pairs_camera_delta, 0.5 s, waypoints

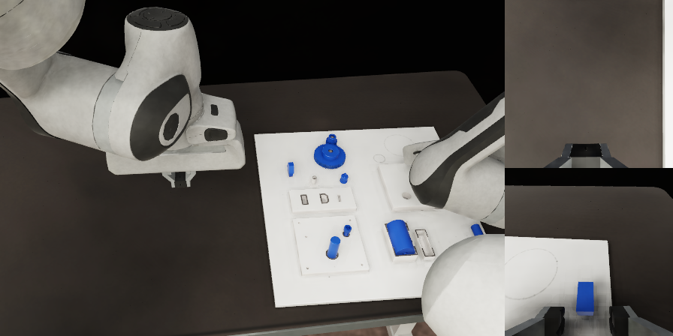R 374 -28 954, -10 8 99, 99 -10 11, 33. L -112 18 762, -2 67 74, 100 -5 7, 0. Camera 708, 2 -67 -74

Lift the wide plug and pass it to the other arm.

R: position x=-1 y=-1 z=+1 rotation rx=-0.1 ry=+0.9 rz=+1.5 grip=+1 | L: rotation rx=-0.2 ry=-0.7 rz=-0.2
